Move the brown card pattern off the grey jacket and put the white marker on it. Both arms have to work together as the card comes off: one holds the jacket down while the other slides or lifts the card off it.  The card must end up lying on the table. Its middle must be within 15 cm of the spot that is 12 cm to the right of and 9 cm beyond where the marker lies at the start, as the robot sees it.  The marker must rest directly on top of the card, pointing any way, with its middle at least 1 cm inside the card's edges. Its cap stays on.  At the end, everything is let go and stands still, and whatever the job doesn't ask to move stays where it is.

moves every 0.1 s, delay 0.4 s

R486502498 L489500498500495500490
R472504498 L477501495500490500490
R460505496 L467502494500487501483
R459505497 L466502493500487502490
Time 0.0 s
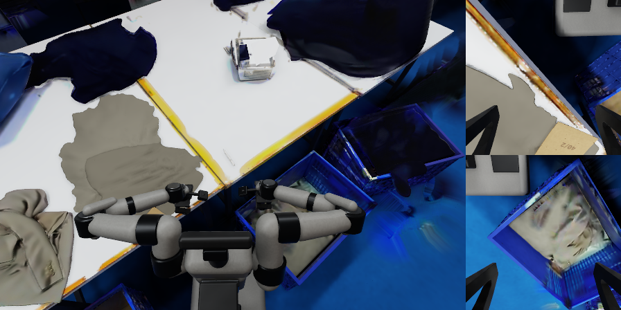C556 R528780370499600500497500600089e586694319 L440784365501600495503495400089e386695313

R461504499e479514531 L468502493500487501484e499482484
R461504498e477513530 L468501493500486501490e501481485
R463502500502499500494 L466500495501487502483
R462503501502499500494 L467498498502488502490
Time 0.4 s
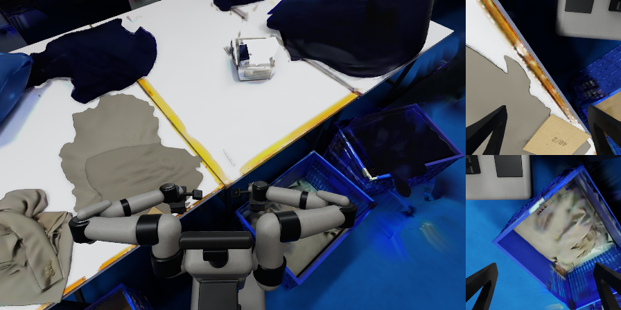C556 R521782368500600498499502600089e584699325 L434785363502600496512496401074e385693309

R462505498503497501494 L468500496501487501484
R462505497504496502500 L467500496501487501490
R462505497507493504500 L468501494500487500483
R463505499509492504500 L468501494500487500490
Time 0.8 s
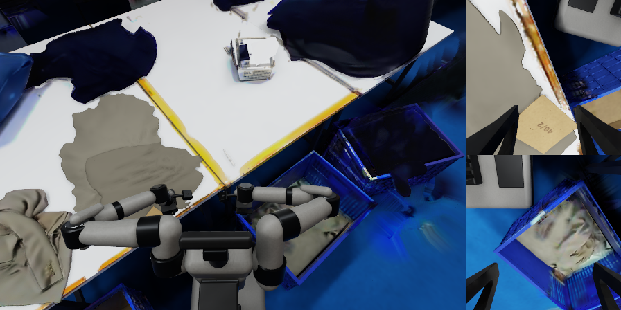C556 R507784365500600499498501600087e575706336 L423786360501600496530496405053e385687304

R463505497510491504500e478511512 L467501495501487501484
R462504499510491504500e477510513 L468501494501487501490
R462504498509491505494 L468501494501487501486
R460502500510491506494 L468500495501487501493
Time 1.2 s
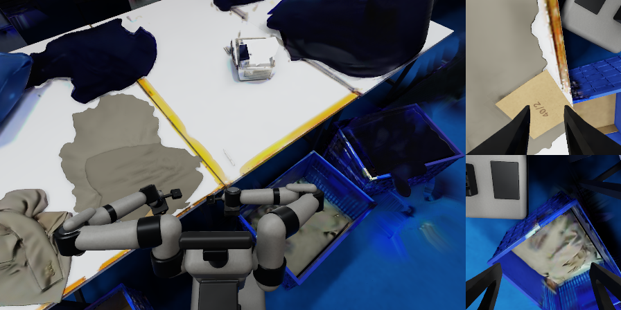C556 R493786363497600504493496600081e566715343 L413785357501600497546497411031e385683298

R460505497510490505495 L468500495501487501491
R460504497510490505500 L468500495501488501500
R459502498510490505500 L468501494501488501500
R459502497509490506500e473506508 L468501494501487500500
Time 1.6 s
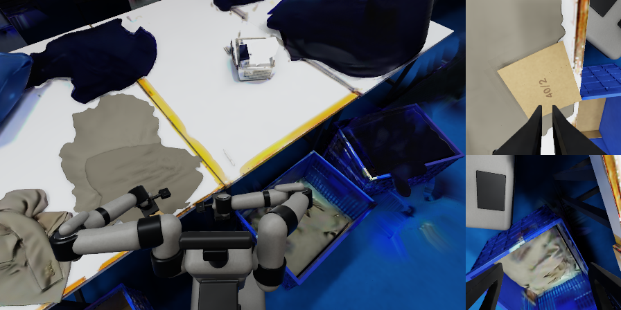C556 R480788362491599515482484597079e558720347 L402786355501600498561498421009e385680294

R459503497510490506500 L469503494501487500500
R461503496510491505500 L469505494501487501500
R460502497510491505500 L471509492500491501500
R458502496509490506500 L473512492500495500500
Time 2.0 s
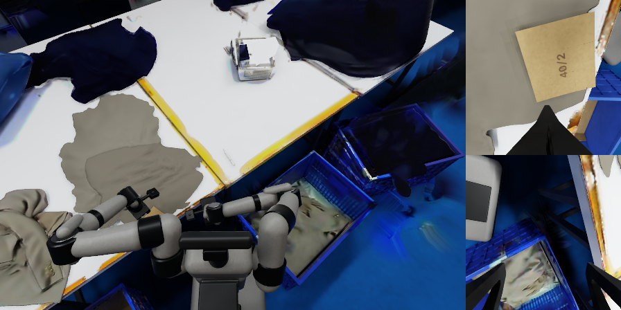C556 R466791359484596524472472592074e549726350 L390786352501600499573499432000e386678292

R459502497509490506500 L475516492
R460501497510490505500 L478519490
R459501496510490505500 L483523489
R458501495510490506500 L487525490
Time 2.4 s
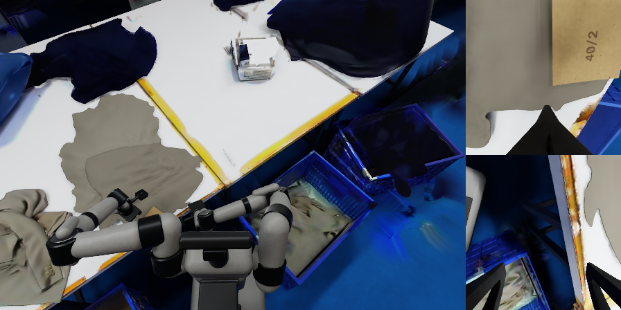C556 R451794357473590533462458582074e537729351 L379789349500600500583500445000e386678291

R459501495510491506500 L493523492
R460502494509491506500 L496518494
R459503493509490506500 L499512498
R461504493510490506500e472503495 L498510498
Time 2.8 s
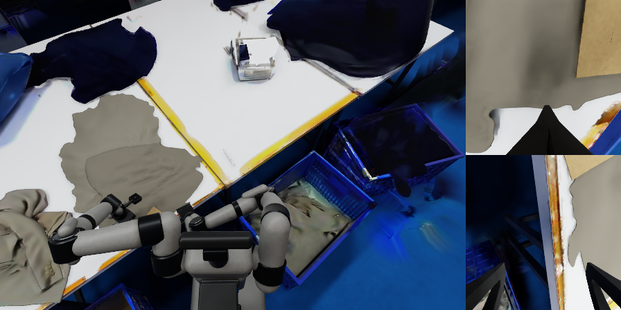C556 R438796355465585539455448573074e529731351 L372795347501600501585500447000e385680292

R475501495506494504500 L498506498
R478501494505495504500 L498505498
R477505493506494504500 L498505497
R476506492506493504500 L498505497
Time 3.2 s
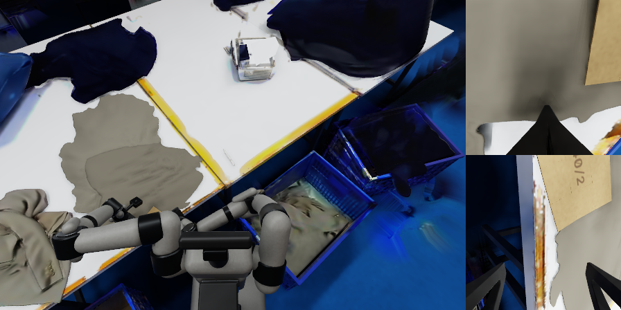C556 R423799353453577544450436559074e518734349 L371802346501600500584499446000e384684295

R483499496503496503500 L498505497
R486499497503497503500 L498504497
R488502496504497503500 L498505497
R489504495504496503500 L498505497
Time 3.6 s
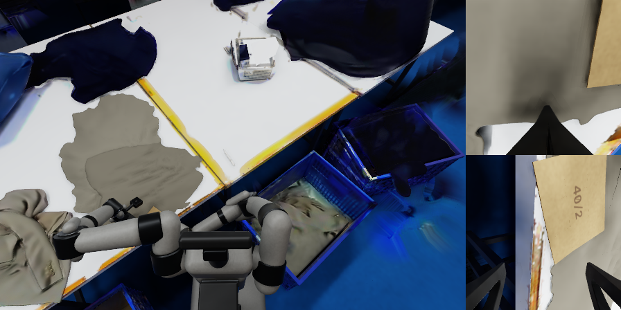C556 R415803350448572546449431550074e512736347 L370803346501600500584500446000e384685296

R489501496503496503500 L498505497
R490499498503497502500 L498505497
R491499498503498502500 L498505497
R492499498503498502500 L498505497
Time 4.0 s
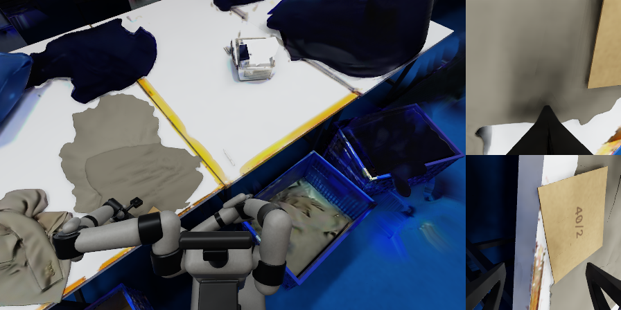C556 R412804348445569546448428547074e509738345 L370804346501600500584500446000e384685296

R492499498502498502500 L498505497
R492499498502497502500 L498506497
R492498498502498502500 L498506497
R494497499502499502500 L498506497
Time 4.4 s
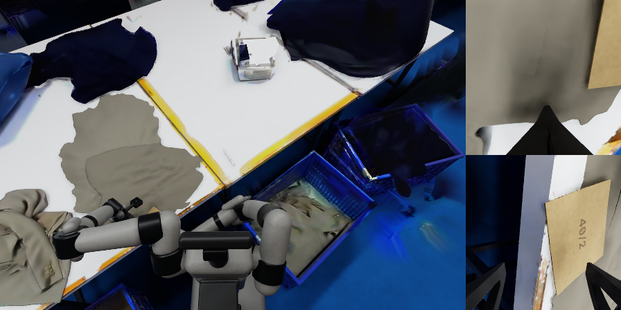C556 R410806347443568546448426543074e508739344 L370804346501600500584500446000e384685296

R495496500 L499506497
R496496502 L499506496
R497496502 L499505496
R497496502 L499505496
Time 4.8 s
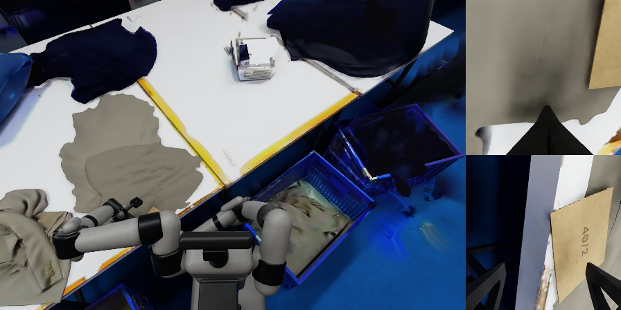C556 R408807346441567546448426542074e507740343 L370804346501600500584500446000e384685296

R497497501 L499505496
R498498500 L499506496
L499505496
L499505496
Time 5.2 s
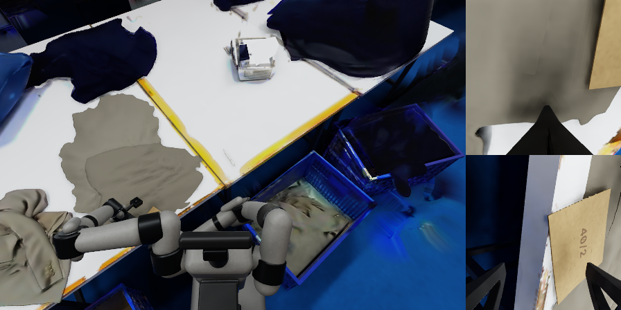C556 R408807346441566546448425541074e507740343 L370804346501600500584500446000e384685296

L499506496
L499506496
L499505496
L499506496
R500506500 L499504496
R500512501500499500500 L499503496
R501514501 L499503496
R501511500 L499504496
R500511499 L499504496
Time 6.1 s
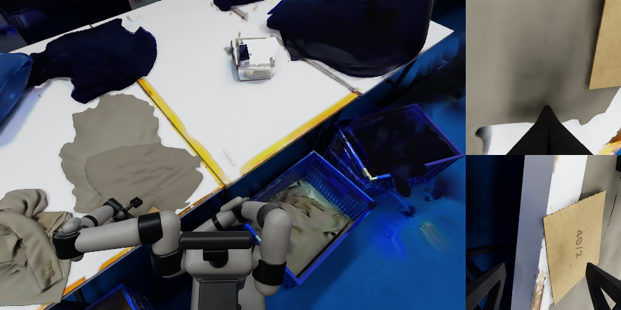C556 R407807346440565546449424540074e507740343 L370804346501600500584500446000e384685296

R500512500 L499503496
R500509499 L499504496
R501507499 L499504496
R504506496 L499504496
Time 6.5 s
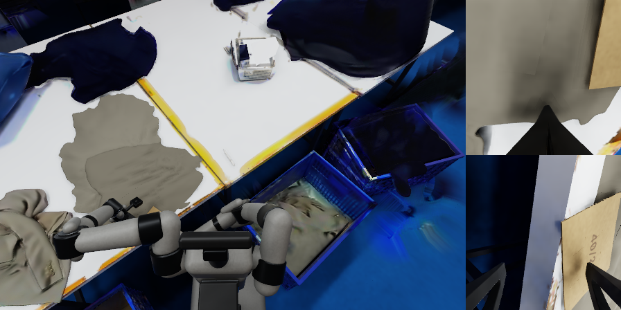C556 R407811346439565546448424539074e506742342 L370804346501600500584500446000e384685296

R507506493e508507497 L499504496
R508505490e509508497 L499503496
R511506490 L499504496
R512505494 L499504496
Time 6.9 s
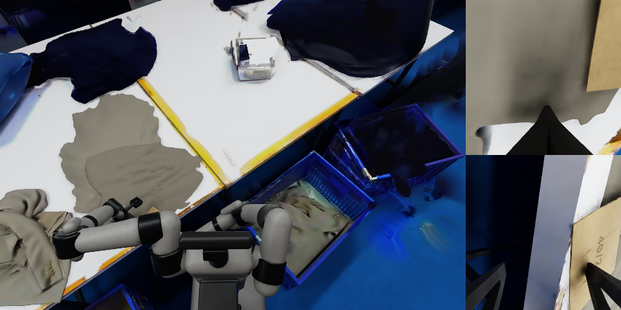C556 R406812347438563547450423538074e506743340 L370804346501600500584500446000e384685296

R512505493 L499504496
R511504493 L499504496
R511504493 L499504496
R511502493 L499504496
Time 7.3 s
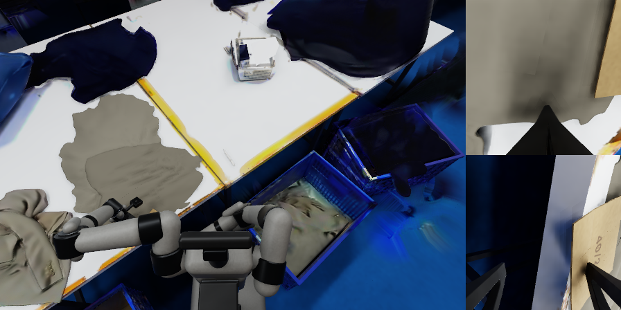C556 R407813343437563546450422538074e508745340 L370804346501600500584500446000e384685296

R511501493 L499504496
R505495499500501499484 L499504496
R499490505500501499484e502498502 L499504496
R497489508500501499475e501497503 L499504496
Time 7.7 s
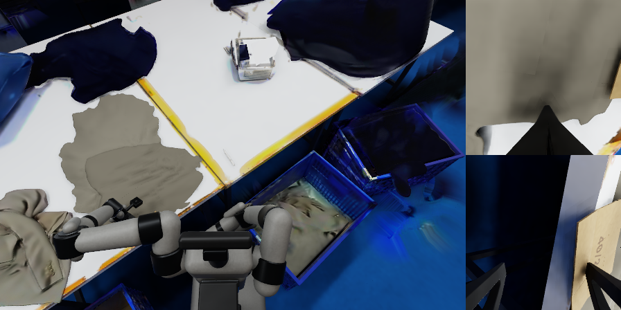C556 R410813340438564545449423539074e509746339 L370804346501600500584500446000e384685296

R497491507499501499485 L499504496
R499493508500502498475 L499503496
R497492508500502499485 L499504496
R497492505499501499467 L499504496
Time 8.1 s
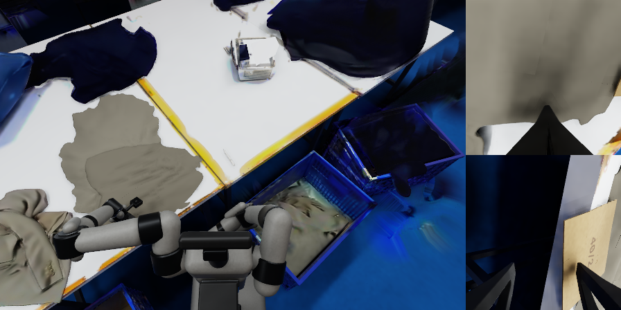C556 R411810338437564545449423538053e510746340 L370804346501600500584500446000e384685296

R498494504499501499477 L499504496
R500496503499501499489 L499504496
R501498502499501499492 L499503496
R501493502499501499492 L499504496
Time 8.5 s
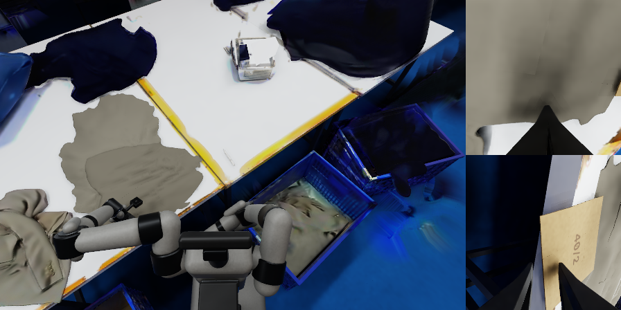C556 R409808340438564546448423538017e510744341 L370804346501600500584500446000e384685296

R502488502499502499492 L499504496
R502480502 L499504496
R502478502 L499504496
R501480502 L499504496
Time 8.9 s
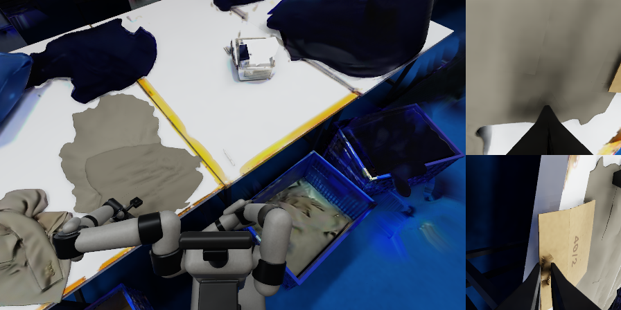C556 R408806341437564545448423537009e509743342 L370804346501600500584500446000e384685296

R502484503 L499504496
R503488502 L499504496
R503490503 L499504496
R503493503 L499504496
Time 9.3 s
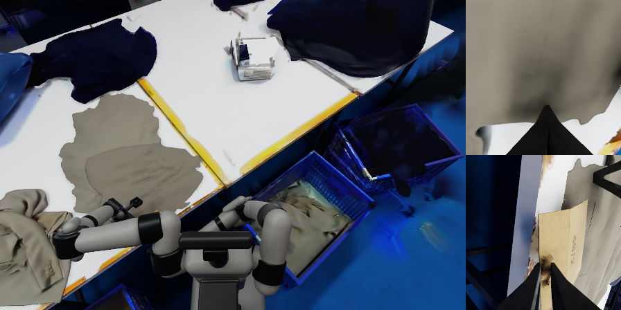C556 R408798341438564545449423538009e509740344 L370804346501600500584500446000e384685296

R503494503 L499504496
R503495502 L499504496
R502496502 L499504496
R502496502 L499504496
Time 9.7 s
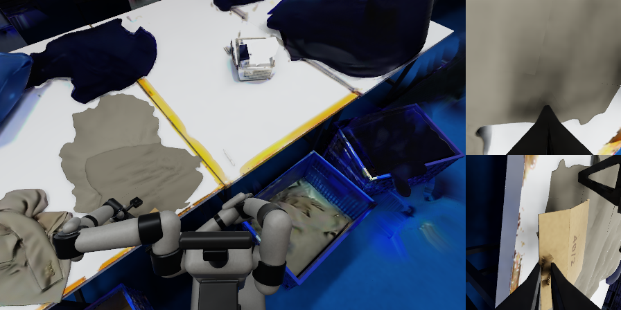C556 R408793341437563545449423537009e509736346 L370804346501600500584500446000e384685296

R502495502 L499504496
R502496502 L499504496
R502499502 L499504496
R503500502 L499504496
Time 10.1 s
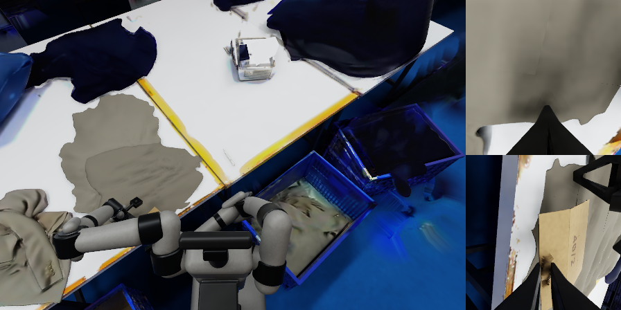C556 R408791341438564546449423538009e509735347 L370804346501600500584500446000e384685296

R503500502 L499504496
R502501501 L499504496
R503502502 L499504496
L499504496
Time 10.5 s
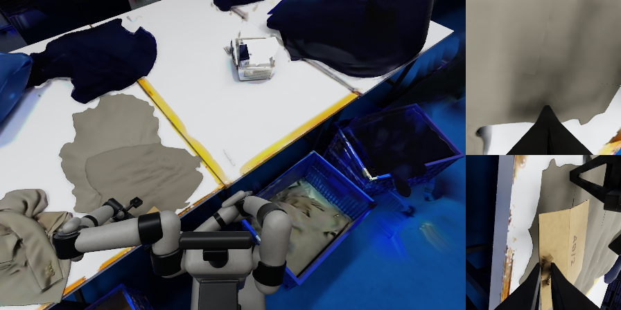C556 R408789341438563546449423537009e509734347 L370804346501600500584500446000e384685296

L499504496
L499504496
L499504496
L499504496
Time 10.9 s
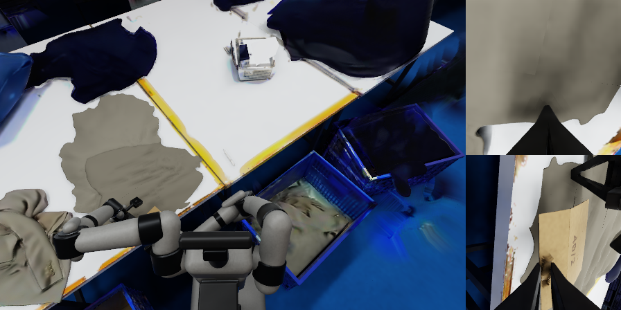C556 R409789341438564546449423538009e509734347 L370804346501600500584500446000e384685296

L499504496
L499504496
L499504496
R507498512 L499501496
R515497524 L499499496
R522499533501502499492 L499493496
R524501532501503499492 L498488496
R521498529500504500492 L498478497
R522498529500505500492 L495470497
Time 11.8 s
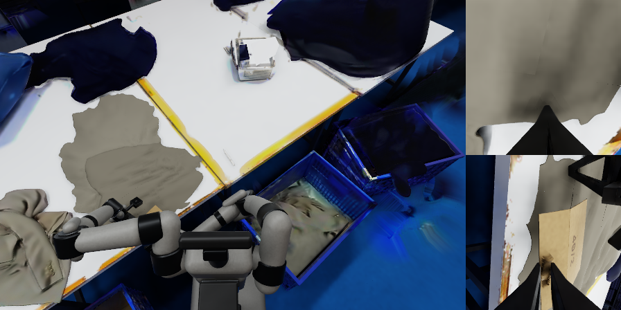C556 R410788344439564546449423539009e511733348 L370804346501600500584500446000e384685296

R524500528500505500492 L494466497
R524501527501504500492 L494467497
R525501526501504501492 L495473498
R526500526501505501492 L495478499
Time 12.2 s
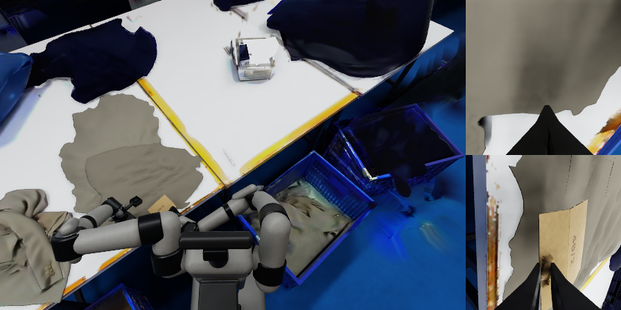C556 R417787355442565549450424542009e519730351 L371800346502600500584499446000e384683294

R527500526501505501492 L496487499
R526500526501505501492 L495493500
R526500526501505501492 L496498499
R526500525501505500492 L496498499
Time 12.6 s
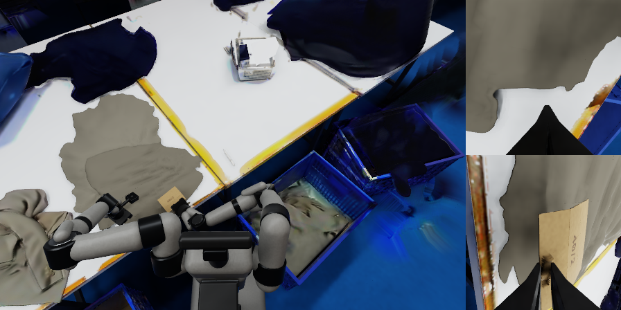C556 R428787368446565554454424546009e529727353 L371788345501600500584499446000e387676288

R527500524500504500492 L496498499
R526500525501504501492 L496498499
R527500526501505501492 L497498499
R527501525501505501492 L498499500
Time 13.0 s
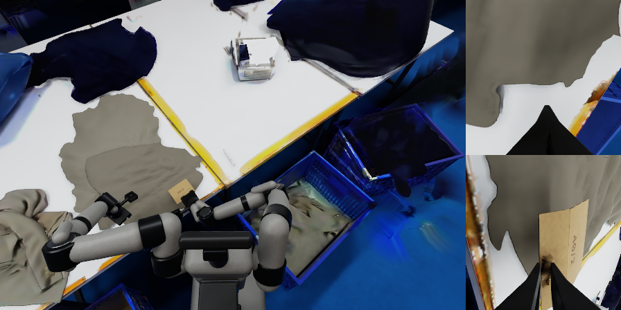C556 R438787378451565558458424549009e537725352 L371786345501600500584499446000e387674287

R527500525501505501492
R527500525501505500492
R527500526501505500492
R526500526501505501492
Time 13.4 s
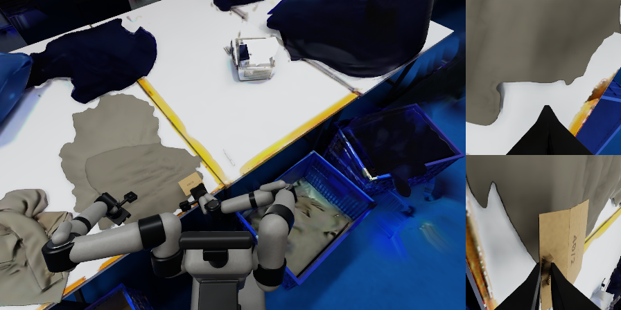C556 R447788387454565561461424552009e544723352 L370785345501600500584499446000e387674287

R528501527501505500492
R529502526501505500492
R528502525501505500492e513500494
R528501526501505500492
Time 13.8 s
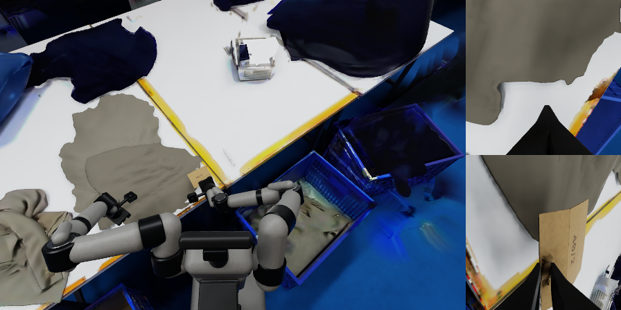C556 R458787398459564565466423554009e551721350 L370785345501600500584499446000e387674287

R528503524500505500492
R529505523499505500492
R529504524500505500492
R528505524500505500492
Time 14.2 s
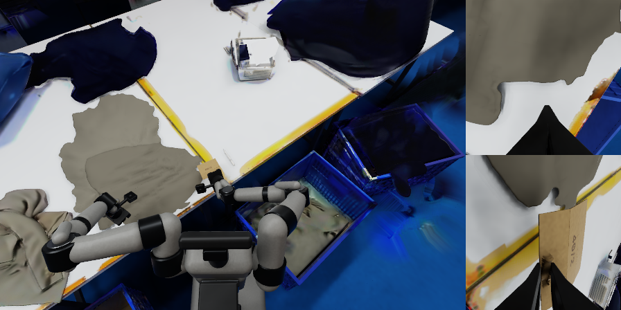C556 R468786410464563569471422556009e555720349 L370785345501600500584499446000e387674287

R528505523499505500492
R528504523499505500492
R528504524500505500492
R528505523500505500492
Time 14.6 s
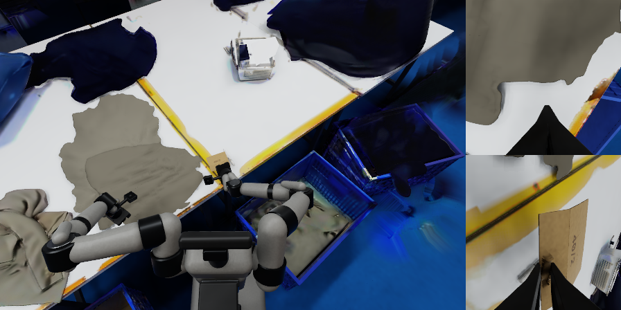C556 R479786420469562572475422557009e559719347 L370785345501600500584499446000e387674287

R527506522499505500492
R527505523499505500492
R527507524500505500492
R525510523500505500492
